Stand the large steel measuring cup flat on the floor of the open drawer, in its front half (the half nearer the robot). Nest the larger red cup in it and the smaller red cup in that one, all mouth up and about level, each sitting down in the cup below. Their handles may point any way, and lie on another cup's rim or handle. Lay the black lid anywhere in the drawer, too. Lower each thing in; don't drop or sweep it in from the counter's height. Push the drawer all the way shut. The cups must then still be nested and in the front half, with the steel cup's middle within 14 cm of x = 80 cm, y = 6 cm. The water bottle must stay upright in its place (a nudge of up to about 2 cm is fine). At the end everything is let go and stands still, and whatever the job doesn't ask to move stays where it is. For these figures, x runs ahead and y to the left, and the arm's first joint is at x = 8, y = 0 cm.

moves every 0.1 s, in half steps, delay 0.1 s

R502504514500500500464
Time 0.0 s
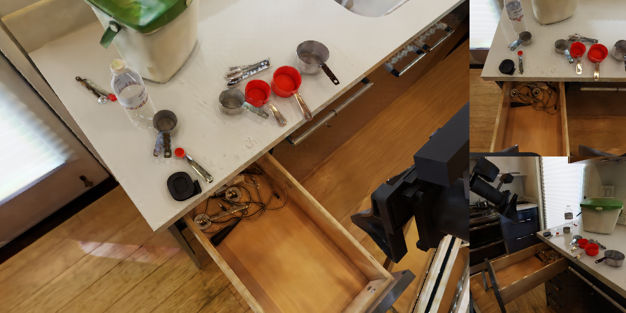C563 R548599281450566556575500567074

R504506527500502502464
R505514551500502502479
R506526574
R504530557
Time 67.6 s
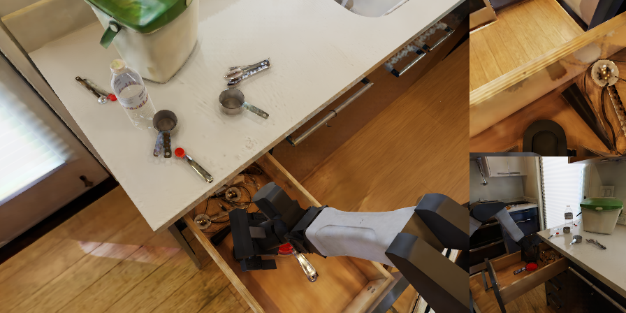C563 R511691280436575485481503598074

R498496502
R498496502
R491480507501504504500
R486464510501508506500
R488448512499508504500
R490436515499508504500
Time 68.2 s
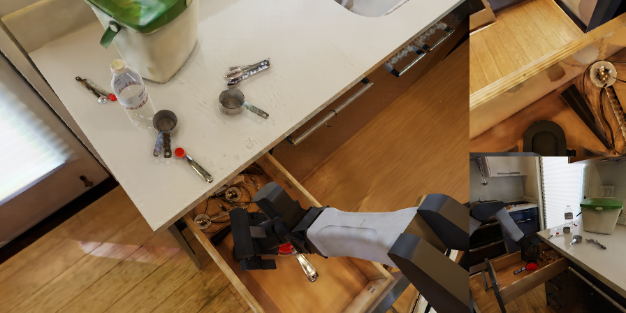C563 R510689280435575486482503598074

R505422505500510500500
R517412496503514496500
R545410470501522490500
R564416448502528484500
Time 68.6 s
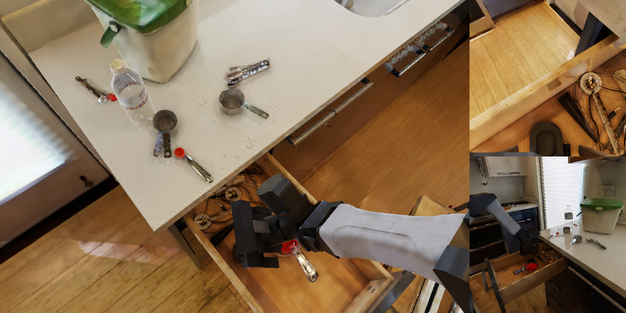C563 R512674279434574490488502599074

R569438439501530480460
R563456442501530480460
R561466452501530482460
R549482470498526484464
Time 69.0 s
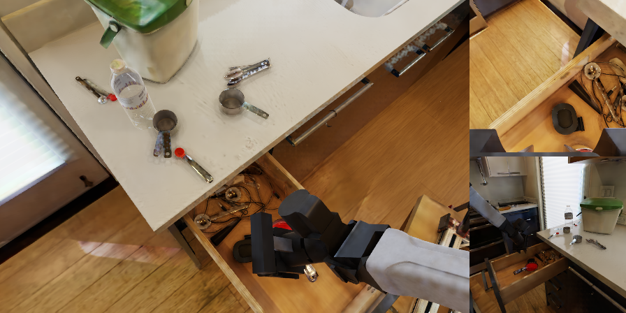C563 R522664268439579498499502600015

R549482470500524486485
R552478463500526486500
R564472448498528484500
R543478468500522488500
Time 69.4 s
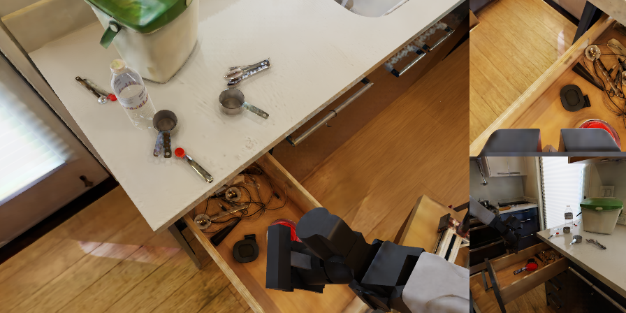C563 R530659261444583503510503599000

R545488470500520486500
R558498462499520480500
R572500445495522475500
R549498464498518484500
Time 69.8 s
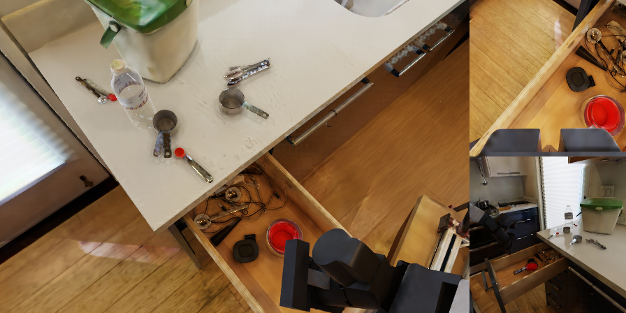C563 R537657255449586505516504599000

R549498468500518484500
R558502460499520480500
R572504445497520475500
R554504463499518480500
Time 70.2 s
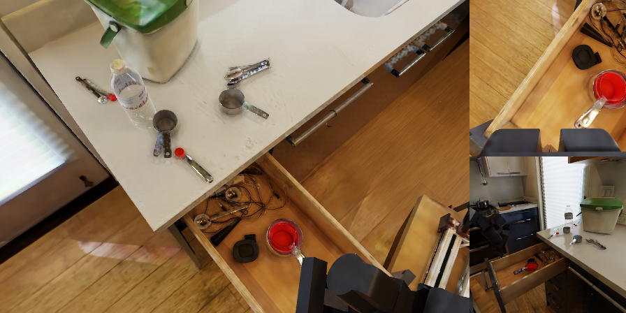C563 R545656247457590506523504597000

R551498465500522484500
R556496459498524484500
R568494447497526481500
R547498466500522488500
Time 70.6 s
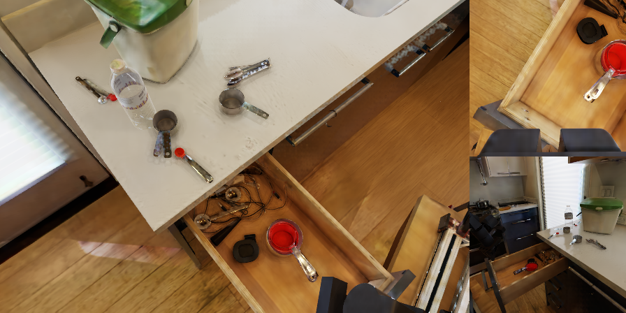C563 R555655237467594507531504595000

R545506466500524488500
R554512457498524486500
R566516447497526481500
R559534454498524486500
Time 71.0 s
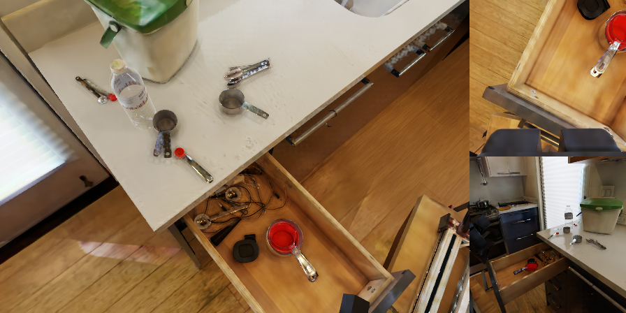C563 R561655230471595507538504592000

R550552461500524488500
R538546475500520488500
R526544485501516490500
R513546494503512494500
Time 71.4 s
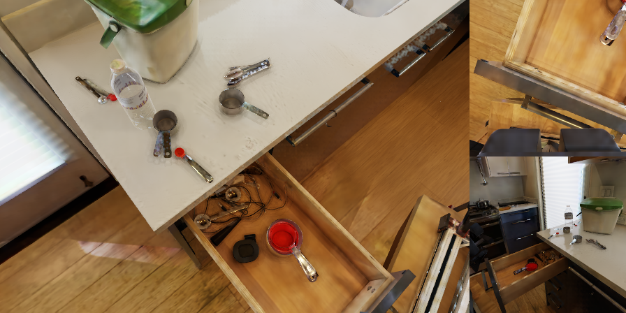C563 R568662223476597508546504589000

R519556495501508492500
R525560495501506490500
R520556501501504490500
R518556502501504490500
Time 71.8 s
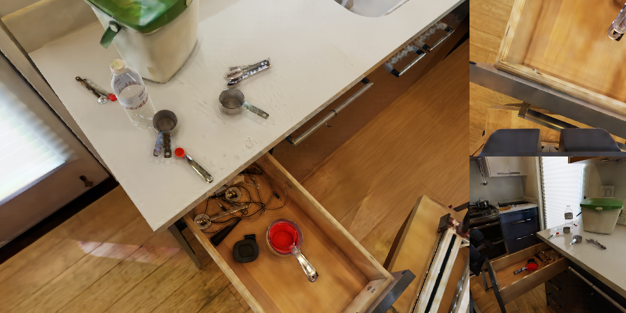C563 R568670223475596508548505588000

R508544515501504490500
R502534529503506490500
R488520541505506495500
R477508547506504499500
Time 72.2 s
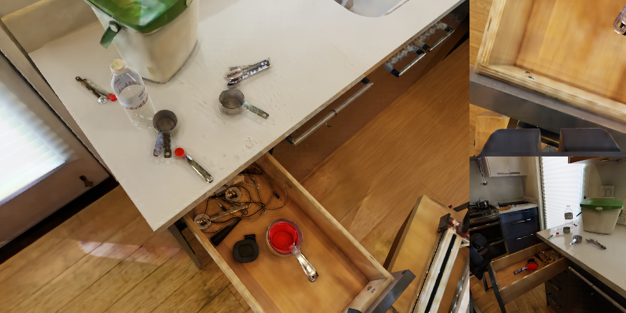C563 R568677224477597508551505586000

R457502565509506505500
R443498577513506510500
R435498588517506510500
R435498590517506510500
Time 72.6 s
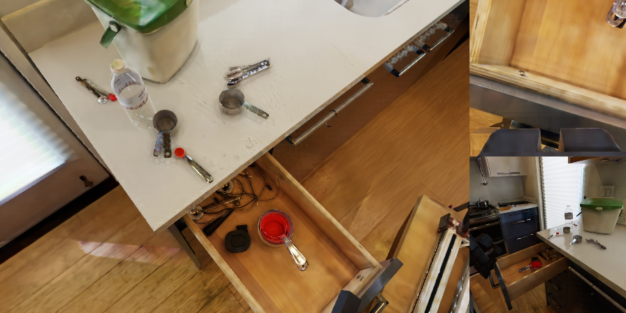C563 R562678231473596511554506584000

R445498579515506508500
R446498581515506508500
R446500581515506508500
R443502587517508510500
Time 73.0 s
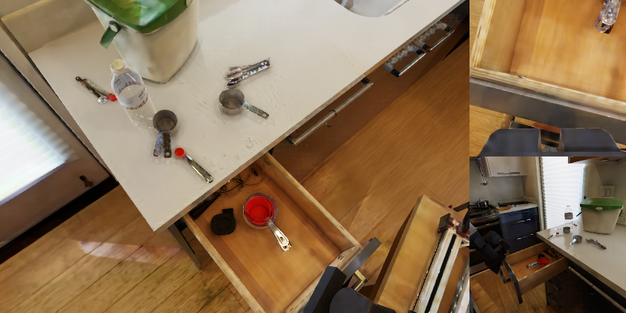C563 R552677244466592518558505582000

R458502567513506506500
R458502569513506506500
R456504573513506506500
R448506584513510508500
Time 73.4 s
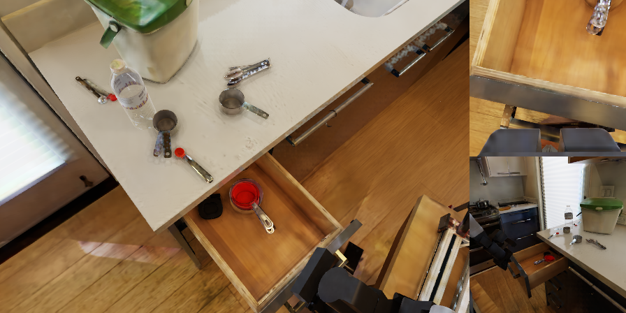C563 R544677253460588525560505580000

R463504563512508504500
R458504571513508506500
R455504575513508506500
R450508584513510506500
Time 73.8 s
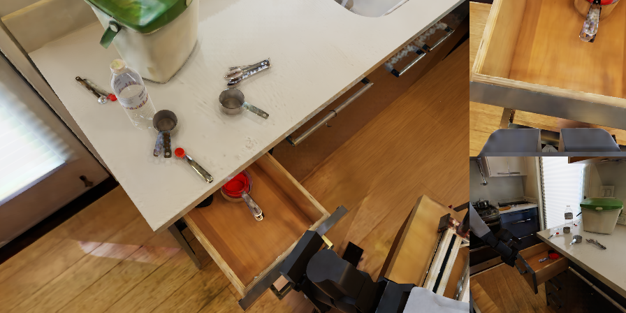C563 R537677262456585530563505578000

R462506569512508504500
R460504573515510506500
R457506577515510506500
R452512582515512506500
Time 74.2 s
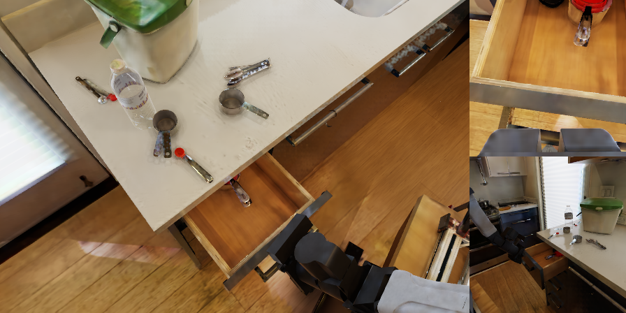C563 R531677270453580536565504576000

R466510568512510504500
R463506574513510506500
R461508577513512506500
R452514584515512508500
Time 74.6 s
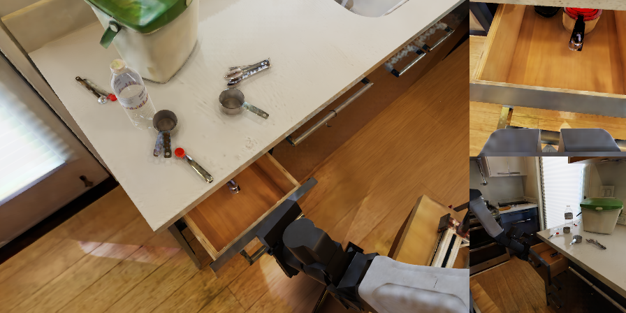C563 R522677280449575542567504574000

R466512568511510506500
R466508572513512506500
R461510575513512506500
R454516584513514506500
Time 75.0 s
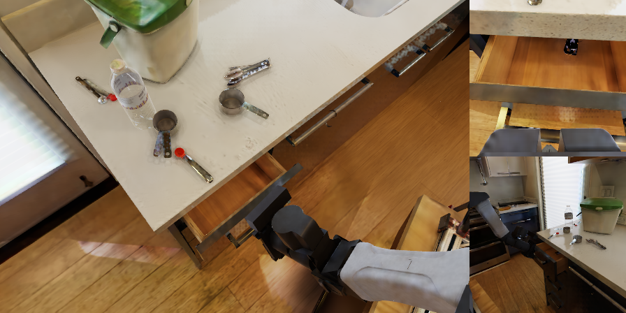C563 R515677290446569549569503572000

R469516566510512503500
R466510572511512506500
R466510572511512506500
R466516570511512506500
